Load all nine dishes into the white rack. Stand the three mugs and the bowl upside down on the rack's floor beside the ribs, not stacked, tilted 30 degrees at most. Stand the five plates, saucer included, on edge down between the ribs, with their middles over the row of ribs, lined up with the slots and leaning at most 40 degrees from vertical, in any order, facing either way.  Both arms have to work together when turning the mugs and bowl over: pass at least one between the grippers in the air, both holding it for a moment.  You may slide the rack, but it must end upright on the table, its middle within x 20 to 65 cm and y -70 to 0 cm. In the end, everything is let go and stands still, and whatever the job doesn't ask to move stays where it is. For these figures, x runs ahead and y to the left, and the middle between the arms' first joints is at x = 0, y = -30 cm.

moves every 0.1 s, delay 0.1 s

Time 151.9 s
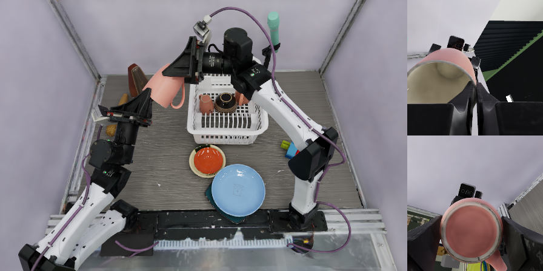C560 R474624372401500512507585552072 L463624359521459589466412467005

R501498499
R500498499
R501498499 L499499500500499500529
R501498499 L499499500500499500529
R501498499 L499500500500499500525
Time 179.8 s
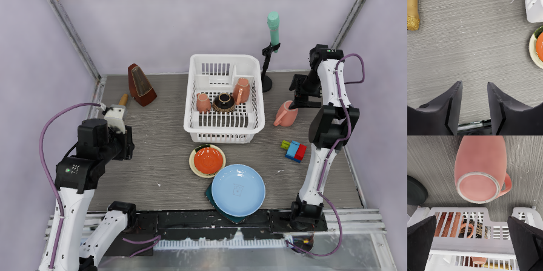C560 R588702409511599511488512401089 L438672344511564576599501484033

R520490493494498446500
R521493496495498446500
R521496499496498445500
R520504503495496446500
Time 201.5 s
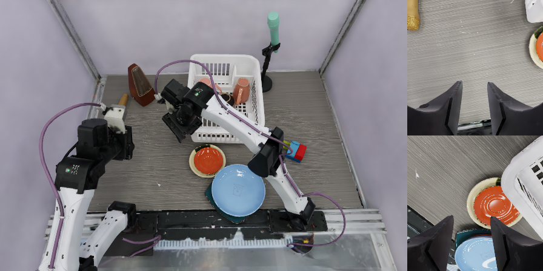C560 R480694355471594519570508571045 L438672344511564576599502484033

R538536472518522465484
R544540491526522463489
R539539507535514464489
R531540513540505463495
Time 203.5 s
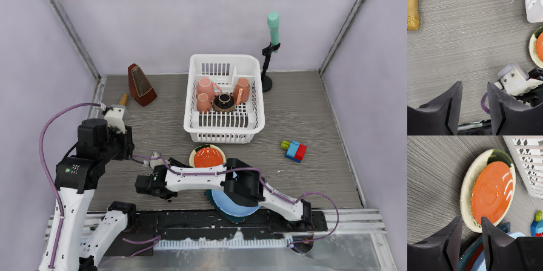C560 R484722342515565575556432548025 L438672344511564576599502484033

R501502502
R500503500
R500504499
R500504499
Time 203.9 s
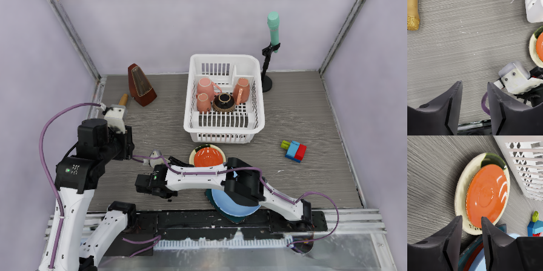C560 R484721343516563576555430546025 L438672344511564576599502484033

R500504499
R500504499
R500504499
R500504499
R500504499
R500504499
R496509502499500504500
R492514506500499508500
R501519508500499508500
R509518510499500508500
R510511510500500508492
R504505509500500509492
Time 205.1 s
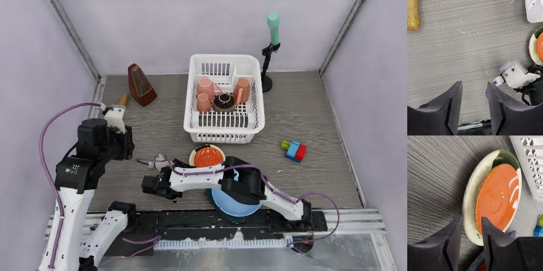C560 R488731345516563576554430546024 L438672344511564576599502484033

R502504507500500508493
R505506505499501504500
R504503503499501503500
R501499501499501503500
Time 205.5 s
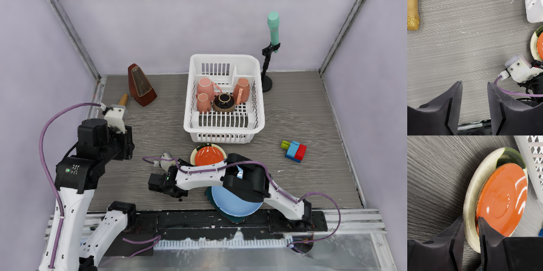C560 R491734348515563576556431546018 L438672344511564576599502484033

R500498500499500503500
R500498500499500504500
R498500498499500504500
R496501496499500504500
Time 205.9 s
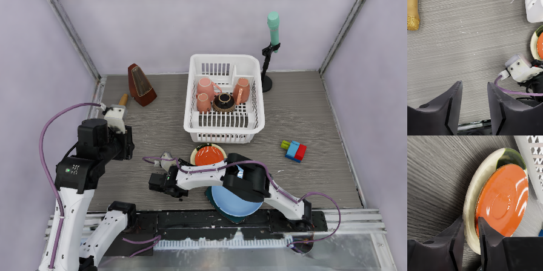C560 R491734348514563577556431546018 L438672344511564576599502484033

R496501496498501503490
R496501496498501503490
R497501496498501503493
R497501496498501503500
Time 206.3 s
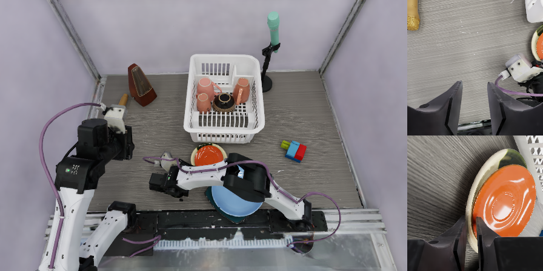C560 R491734348514563577556431546013 L438672344511564576599502484033

R497501496498501503500
R497501496498501503500
R497501496498501503488
R497501496498501503490
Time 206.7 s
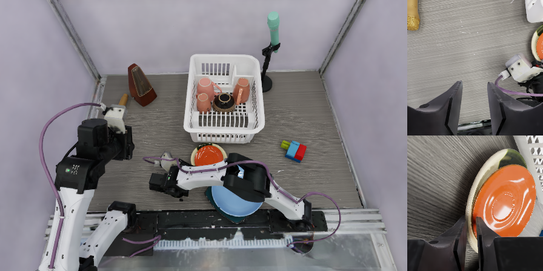C560 R491734348514563577556431546012 L438672344511564576599502484033

R497501496498501503490
R497501496498501502490
R497501497498501502490
R498501497
R498501498
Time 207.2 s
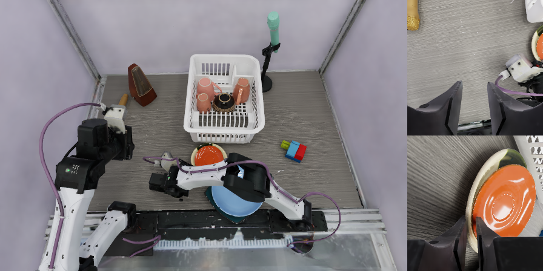C560 R491734348514563577556431546012 L438672344511564576599502484033

R498501499
R498501499
R498501499
R498501499
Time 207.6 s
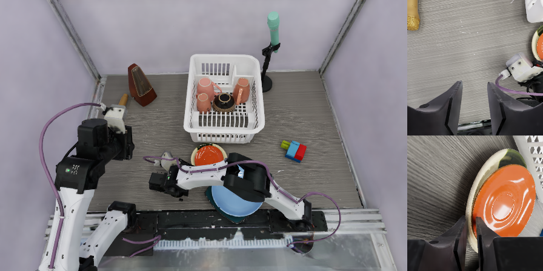C560 R491734348514563576557432546012 L438672344511564576599502484033

R498502499
R498502499
R498502499
R498502499
R498502499
R498502499
R498502499
R498502499
R498502499
R499502499500500501514
R499501499500500501508
R499501499500500501507
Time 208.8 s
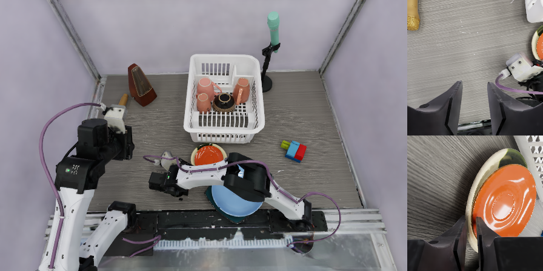C560 R491734347514565575558433546021 L438672344511564576599502484033

hold
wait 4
R499495498501499498500
R499489494501500496500
R495482491501499496500
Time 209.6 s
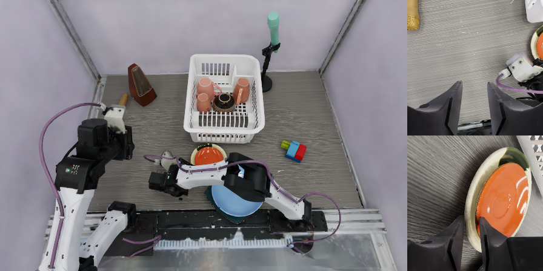C560 R490734347514565575559434546020 L438672344511564576599502484033

R494476489501499495500
R496474492502499493500
R498475497504500493500
R506481503504500491500
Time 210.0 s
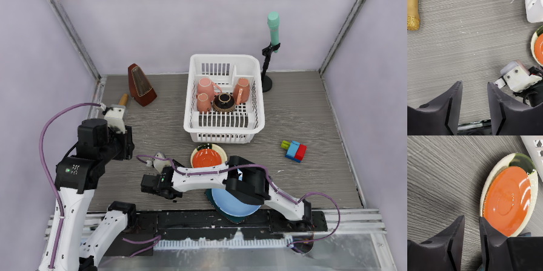C560 R482729342507568573564441549020 L438672344511564576599502484033

R514487505505500489500
R518491507504500488500
R518492507505500488500
R516492508505500489500
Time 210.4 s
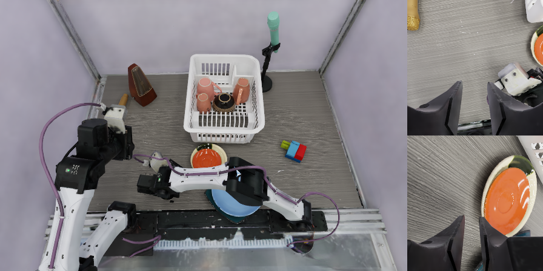C560 R481727341507568573564441549020 L438672344511564576599502484033

R516492508505500489500
R514492508505500490500
R513491508505500492500
R510491507505500494500
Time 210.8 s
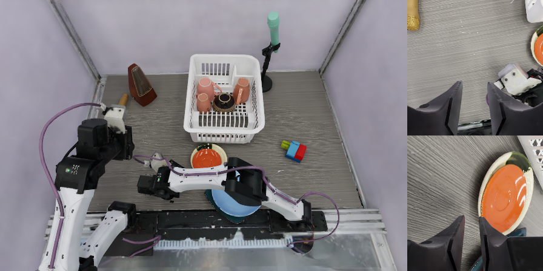C560 R483727342511567573561437548020 L438672344511564576599502484033

R506493505504500496500
R503495503502499498500
R500498502
hold
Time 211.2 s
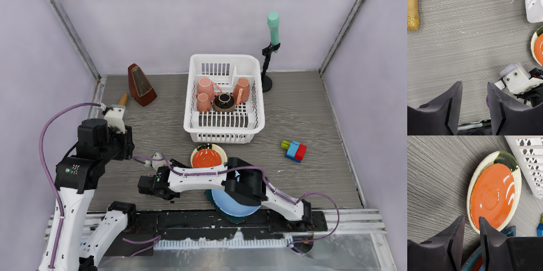C560 R484725343513564576559433546020 L438672344511564576599502484033

hold
hold
R495500506501495502500
R493499513503491504500
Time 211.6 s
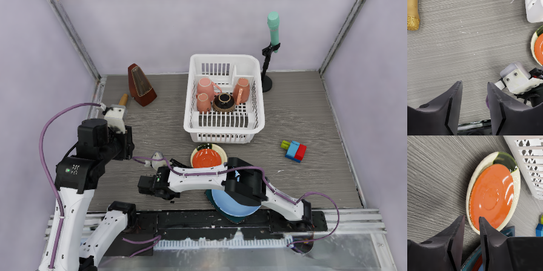C560 R484725343513564576557433547020 L438672344511564576599502484033

R500498519505486503500
R506490524506484504500
R511482528507483505500
R511479529508482506500
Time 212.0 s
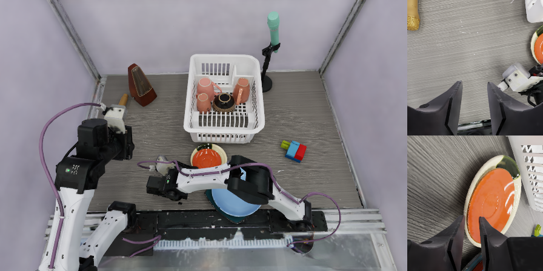C560 R490728347505562578547430553020 L438672344511564576599502484033

R514484527507484505500
R514489523506486504500
R510494524505490505500
R508499525503492506500
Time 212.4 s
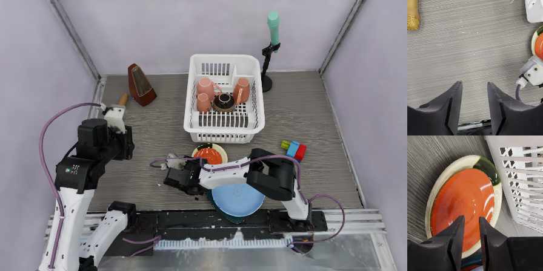C560 R499727354496558581539426555020 L438672344511564576599502484033

R509504527502495506500
R512507527500497506500
R509506522499497506500
R506503518499497507500
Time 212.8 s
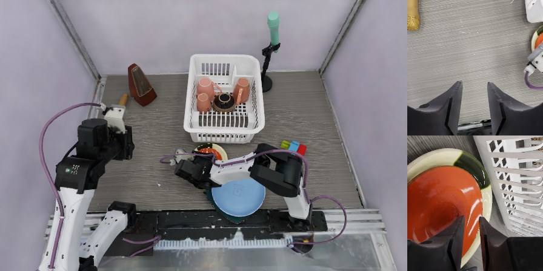C560 R506731362498557582536424553020 L438672344511564576599502484033

R501499514499496508500
R500498512498496508500
R501499512498497507500
R502499512497497506500
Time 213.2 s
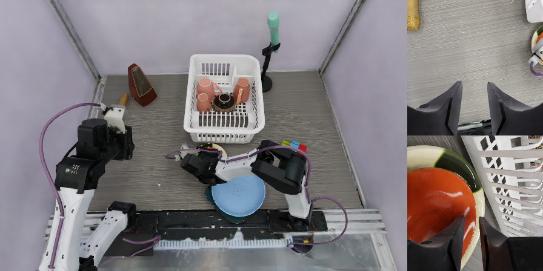C560 R508730366496556583537424553020 L438672344511564576599502484033

R504500510497498505500
R506501509497498505500
R504501505497498505500
R500501502498497505500
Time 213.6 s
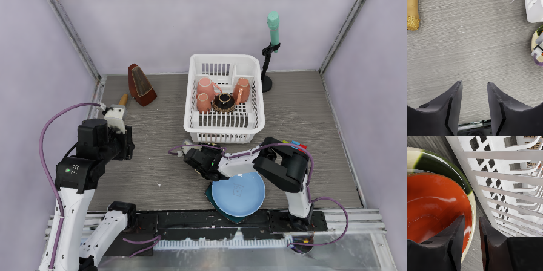C560 R511730370497556583538424553020 L438672344511564576599502484033

R496495492497498504500
R494488483496499503500
R487486472495500505500
R478484464494501508500
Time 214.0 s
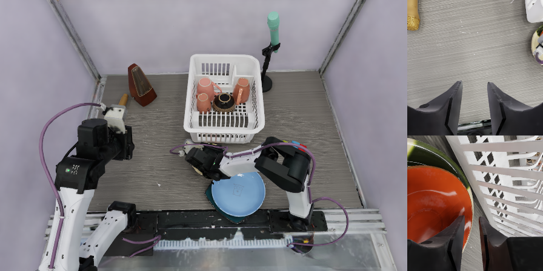C560 R512730367498558581535424555020 L438672344511564576599502484033

R467483459495502510500
R466485456495503511500
R467489458496503510500
R470496460497503508500
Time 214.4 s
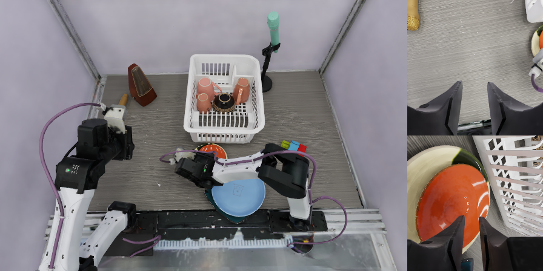C560 R502725356493560579538428558020 L438672344511564576599502484033

R475503467498502505500
R477507473498501504500
R487506484499502503500
R492503492499502503500
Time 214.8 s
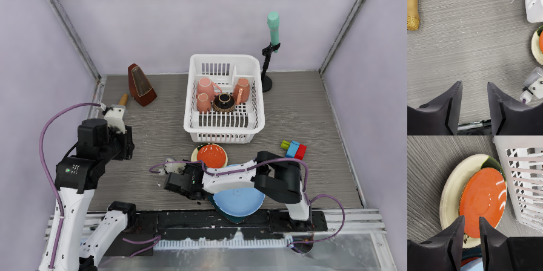C560 R494725346490561578539430560020 L438672344511564576599502484033

R496500498500503504500
R496500499500502504500
R495500499499502504500
R495500498499502504500
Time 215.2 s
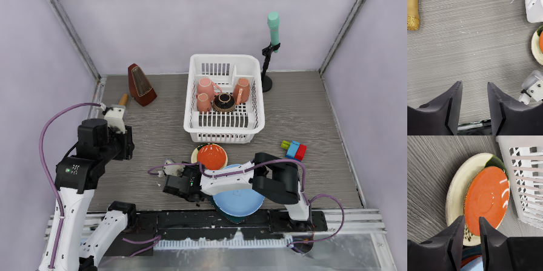C560 R494725345491561579540430559020 L438672344511564576599502484033

R495500499499502503500
R496501499
R498502498
R500502498
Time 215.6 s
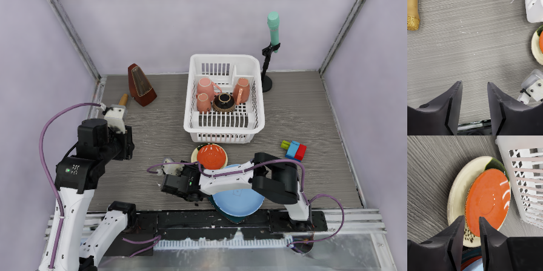C560 R492725346490561579544432559020 L438672344511564576599502484033

hold
hold
hold
hold
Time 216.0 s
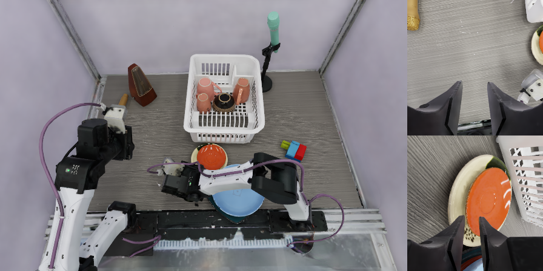C560 R493725345491561578543432559020 L438672344511564576599502484033

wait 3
R498505504499499504500
R497510507499498507500
R502515509499498506500
R509518510498498503500
R513515511498500501500
R514512511498500500500
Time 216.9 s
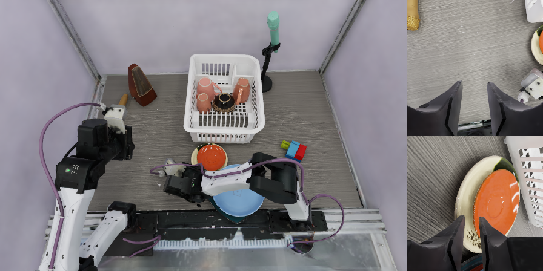C560 R493730347488562578545434560020 L438672344511564576599502484033

R510508508
R508506504
R505503503
R505502502
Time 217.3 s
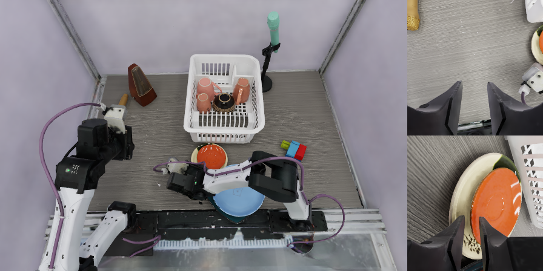C560 R495731348488562578546434560020 L438672344511564576599502484033

R503504500
R502507497
R502506497499499500488
R502506497499499500488
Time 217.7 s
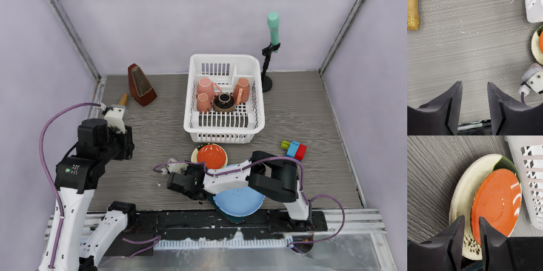C560 R495731348488562578545434560016 L438672344511564576599502484033

R503506498499500500492
R503506498
R503506499
R503505499
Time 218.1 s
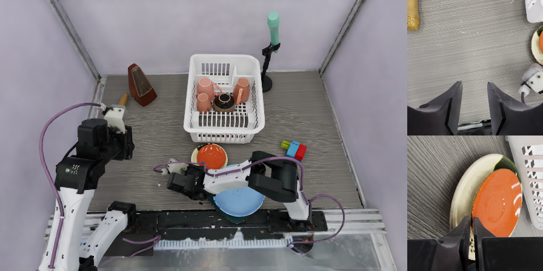C560 R495732348488562578545434560006 L438672344511564576599502484033

R503504499499500500495
R502504499499500500495
R502503499
R502503498
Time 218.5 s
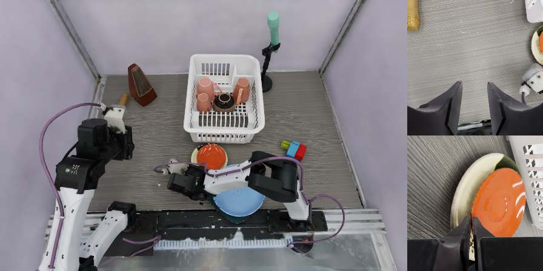C560 R495732348488561578546434559005 L438672344511564576599502484033

R502503498
R501503498
R501503498
R501503498
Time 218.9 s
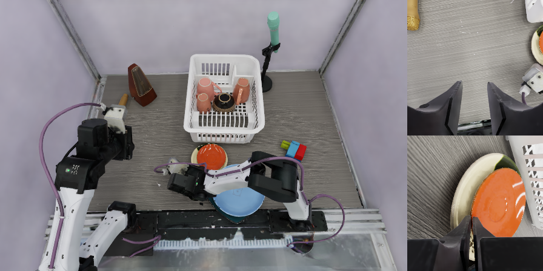C560 R495732348488561578546434559005 L438672344511564576599502484033

R501502498
R502502498
R502502498
R502502499
R502502499
R502502499
R501502498
R502502498
R502502499
R502502499
R501502499
R501502498
R502493494499500496496
R502483490498501494496
R495471488498501495496
R486458487500501497496
R477448488503500500497
R474440491505501501497
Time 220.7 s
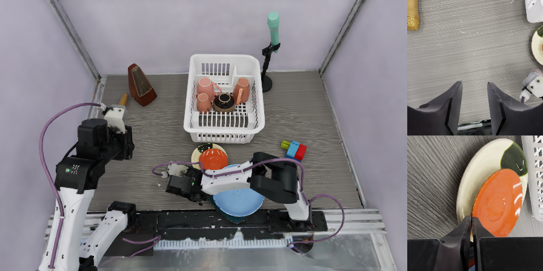C560 R496730342492569572540436565004 L438672344511564576599502484033

R470440486494499506498
R469442481483497510498
R476434482475502517498
R484423486471509524498
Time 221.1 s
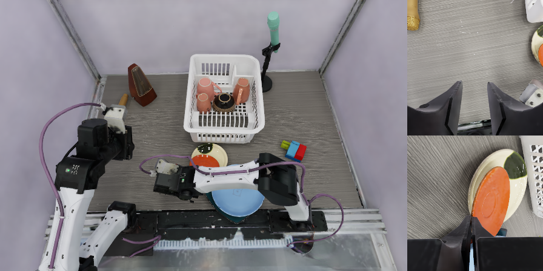C560 R487718333487581557542452577003 L438672344511564576599502484033

R492403498477515529498
R499387509484519532498
R503381520497514531498
R505383525506508528498
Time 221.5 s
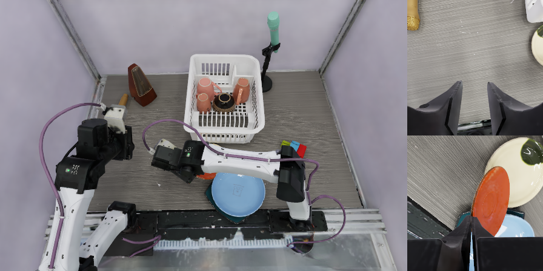C560 R486699331478590538561482578003 L438672344511564576599502484033

R508394541517500523498
R509401557524496521498
R510418575528495519498
R510427587530496519498
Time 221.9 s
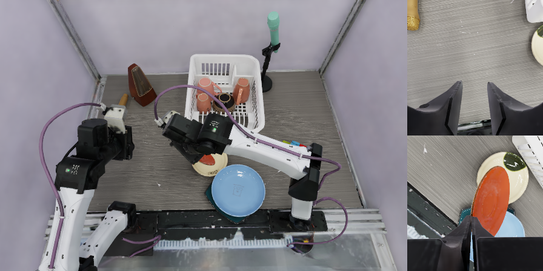C560 R490676341463583541566492575003 L438672344511564576599502484033

R506435595529501526498
R504443596526505530498
R504449595520511539498
R502448595517516548498
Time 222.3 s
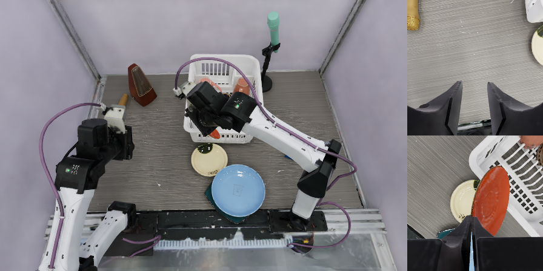C560 R497672365454573550572498569003 L438672344511564576599502484033

R503450589510520556498
R505448583505524563498
R504448572498524567498
R504449564494524568498
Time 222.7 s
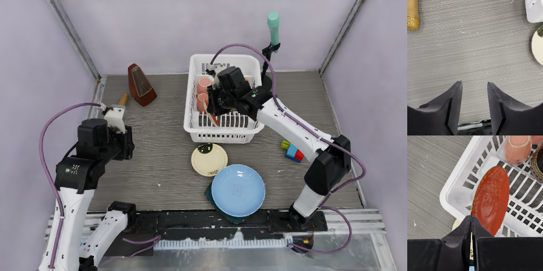C560 R503679384444561556582531548003 L438672344511564576599502484033

R505455553491521564498
R506461547490519559498
R505472539497514545498
R505483536503511532498
